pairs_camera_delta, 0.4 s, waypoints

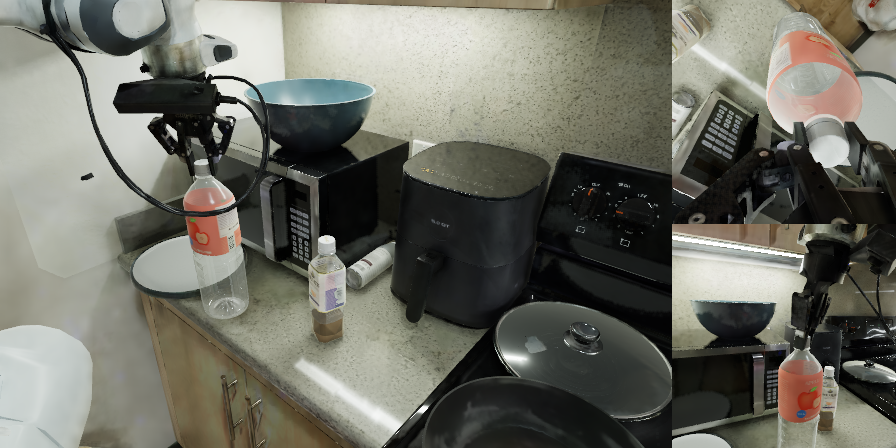R -224 -95 775, 3 77 64, -100 0 6, 32. Camera 618, 0 -89 -46

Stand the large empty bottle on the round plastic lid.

position x=-91 y=-80 z=+129 rotation rx=+0.2 ry=-10.4 rz=-4.3 grip=-32
